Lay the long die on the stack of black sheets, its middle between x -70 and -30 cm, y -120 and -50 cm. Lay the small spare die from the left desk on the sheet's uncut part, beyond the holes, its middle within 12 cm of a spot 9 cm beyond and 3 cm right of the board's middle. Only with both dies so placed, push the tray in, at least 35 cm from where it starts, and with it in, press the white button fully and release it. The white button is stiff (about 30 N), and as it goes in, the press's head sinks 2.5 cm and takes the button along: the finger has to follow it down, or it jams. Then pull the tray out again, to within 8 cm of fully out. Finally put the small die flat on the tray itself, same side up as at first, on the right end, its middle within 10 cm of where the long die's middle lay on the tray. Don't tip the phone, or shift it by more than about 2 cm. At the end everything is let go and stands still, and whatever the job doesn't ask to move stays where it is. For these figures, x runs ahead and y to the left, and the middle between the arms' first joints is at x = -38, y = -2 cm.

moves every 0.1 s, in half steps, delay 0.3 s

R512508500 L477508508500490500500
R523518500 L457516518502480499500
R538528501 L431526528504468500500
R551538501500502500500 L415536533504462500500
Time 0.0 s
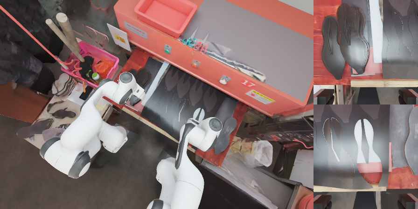C577 R576762265499600499586500449078e518676167 L462762330498600502585503447078e405676230

R555542499 L413538529504462500500
R562546499 L413540529504462500500
R566548499497500499500 L413540529505460501500
R564548500 L419538528504462502500
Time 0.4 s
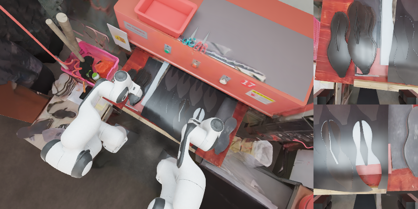C577 R580764266499600500585501447078e520674169 L452765335499600503592502462078e407676229

R567548501 L416542527504460502500
R570548501497500499500 L415544528504460502500
R568546502 L417546529503462501500
R570546501 L415548525501462502500
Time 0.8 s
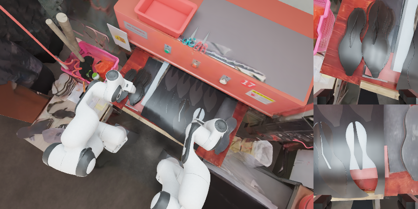C577 R586770266499600500584501446078e524672175 L441768338499600505597502477078e410676228

R570546501496500498500 L413550525501460502500
R568546502 L414550524502462503500
R568548502 L412554520502462503500
R568548502 L412556516502460503500
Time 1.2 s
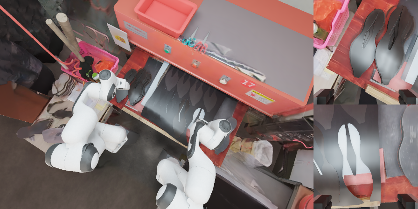C577 R594775266499600501584501445078e529670182 L429772342498600507600502496078e413675230

R569548500497498499500 L411556514501460502500
R569548500 L410558512501462502500
R569550500497500499500 L409558511502462503500
R567550501 L410560508502462503500
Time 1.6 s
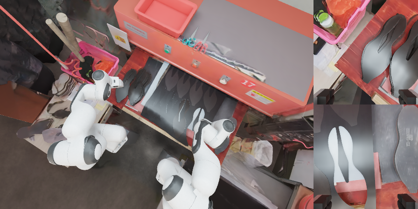C577 R602781266499600500583501444078e534669189 L416778345497600508599502516078e416673236

R552540502 L436548505499472503500
R552538502 L436550500499472503500
R552538502500500500500 L431552500499470503500
R557542502 L418556501502468503500
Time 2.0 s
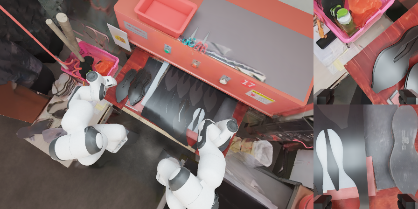C577 R610786266500600500582500443078e540669197 L403784347495599510594502534078e418671243

R548538500 L429548501499474503500
R549540502 L427552498499472503500
R552542502499500503500 L425554497500472504500
R558544504 L416558498500468504500
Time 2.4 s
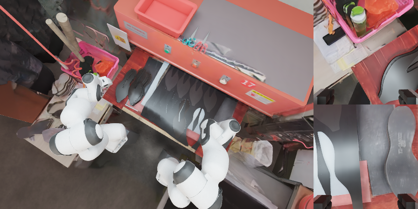C577 R617791266500600499582499443078e546670203 L392791346493599510588501548078e418669251

R549538502501502502500 L429550497499474503500
R552540502 L428554495499474503500
R554542501 L425556494500474504500
R557546502 L416562490500470504500
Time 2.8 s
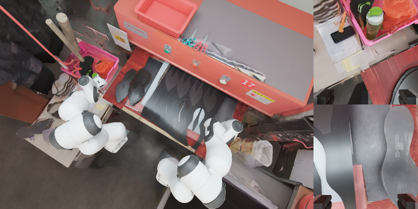C577 R622795267500600499581500442078e550672208 L382796345491599510580501560078e416669259

R549540502 L431554491499476503500
R551542501500500500500 L429558488499476503500
R554544501 L426560487500476504500
R558546501 L419564484500472504500
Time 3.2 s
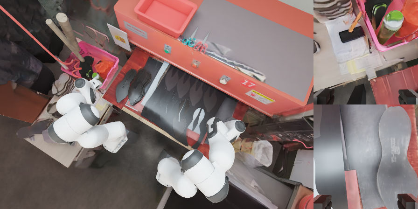C577 R628799267500600500581500441078e555674213 L372802343489599510572501570078e413670268

R549540502500500500500 L432556486499478503500
R551542501 L431558484499478503500
R552542502500502500500 L429562481499476503500
R557546502 L422566476500474504500
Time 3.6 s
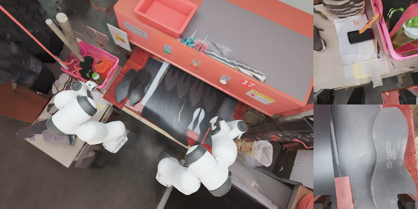C577 R634804267500600499580500441078e560677218 L362808340486599510563501577078e408672277

R549540502 L433558481499480503500
R549542502 L431560477498482504500
R550544503 L430562475499482503500
R556546505503500501500 L424568472500480504500
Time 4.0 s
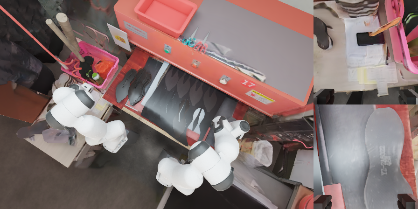C577 R640808267500600499580499439078e564680222 L352815337484598509553501585078e403675285

R547542505 L438560476500486504500
R544540505 L437564474499486503500
R541540507 L437566474499484503500
R541540507503500501500 L428568470502482503500
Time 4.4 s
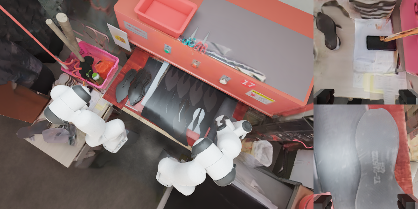C577 R646811267500600499579499439078e568683225 L344820333482598508544501590078e398679290

R534534508 L440560477502486503500
R531532505 L438564473501484502500
R528528505 L436566472501482502500
R526526506 L430570471502480503500
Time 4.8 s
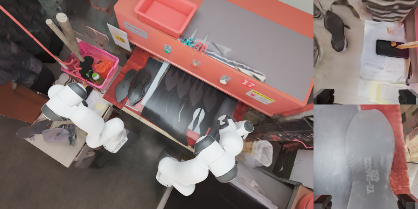C577 R651815267500600498579499438078e573687228 L334828327479598506535502594078e389685295

R524524505 L441560478502484503500
R516520504 L440564477502482503500
R512518505 L438568476502480503500
R507514505 L430572471504478502500
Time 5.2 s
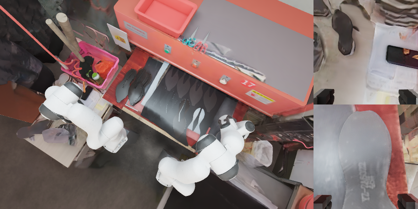C577 R654817267500600498578499438078e575689229 L325834322477597505527502596078e381691298

R506512503 L443564477504482502500
R506512503 L440564477504482502500
R505512501 L444562479504480502500
R505512501 L445560481504480502500
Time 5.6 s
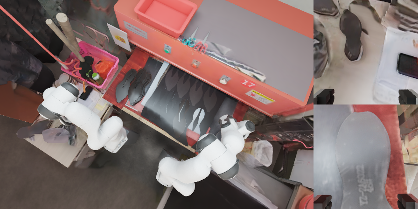C577 R655818268500600498578499438078e576690230 L317840318476597503520502598078e375697299

R504510500 L452556484504482502500
R503506501 L459550489504486502500
L467544491504488502500
L471538494504490502500
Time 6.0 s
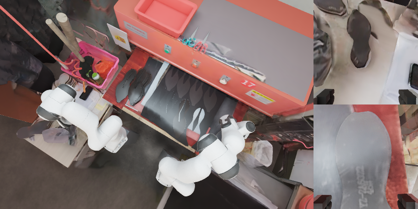C577 R655819268500600499579500438078e577690230 L309846313474597501512502599078e368703299

L476534495504490502500
L479532496504490502500
L482530497504492502500
L482530497503492501500
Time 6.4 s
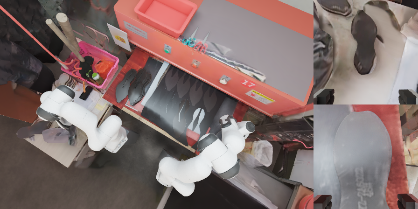C577 R655820268500600500579500439078e577691230 L305850311473596500507502600078e364707299

L482530497503492501500
L486526496503492501500
L491524501503494501500
L496520500
